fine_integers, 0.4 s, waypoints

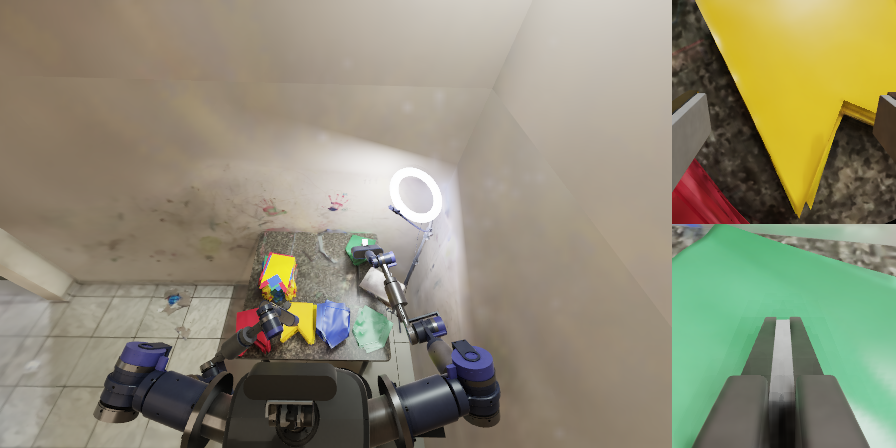R 807 -235 53, 76 9 -64, 13 -99 1, 0. L 356 133 132, 29 -11 -95, -44 -90 -3, 68. Camera -96 -66 1356, 63 -1 -78, 1 -100 2
80654,-23536,5298,-28019,-1874,-13095,0,35604,13272,13153,29787,-6984,4790,6808

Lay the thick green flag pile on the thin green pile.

78581,-22221,5020,-28043,-1793,-12663,0,35610,13251,13159,29790,-6971,4794,6730
